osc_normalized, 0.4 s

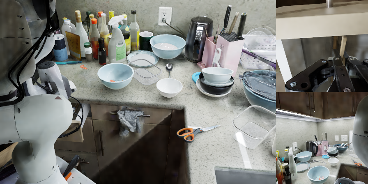R 330 315 -94, 11 4 -99, -44 90 -1, 5. Camera -208 -515 766, 65 47 -60, 58 -81 0

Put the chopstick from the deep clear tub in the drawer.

[0.007, 0.001, -0.051, 0.017, -0.041, -0.003, 1.00]
